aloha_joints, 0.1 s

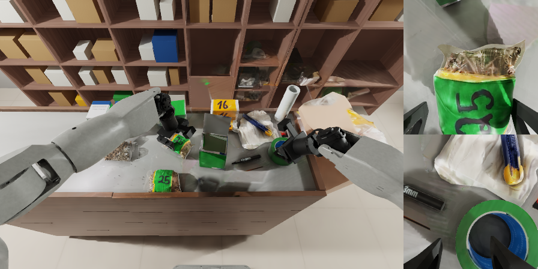R joints -20 -59 43 109 -52 -52 3, 531 -235 81, 39 32 -87, 64 -77 1, 49. L joints 52 39 -72 -77 -11 0 76, 599 158 34, -15 -23 -96, -85 53 0, 84. Torso joints -57. Base. Camera 158 60 727, 56 0 -83, 0 -100 0
[0.906, 0.687, -1.250, -1.335, -0.188, -0.002, 1.324, 0.93, -0.341, -1.028, 0.754, 1.894, -0.906, -0.909, 0.060, 0.54, -0.057, 0.000, 0.000, 0.000]

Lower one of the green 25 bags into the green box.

[0.902, 0.685, -1.253, -1.333, -0.191, -0.008, 1.324, 0.49, -0.341, -1.028, 0.754, 1.894, -0.906, -0.909, 0.060, 0.56, -0.057, 0.000, 0.000, 0.000]
